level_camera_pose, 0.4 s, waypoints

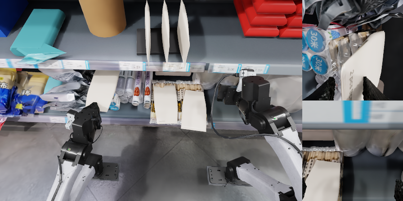R 312 606 416, 3 55 84, 100 2 -5, 94. L -257 716 394, -6 38 92, 5 -92 38, 33. Camera 915, -1 86 51, 100 1 0
R578651354503555584600502495094 L436679349494538592505408538033

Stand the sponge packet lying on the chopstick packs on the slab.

L436673349495537593506407537018
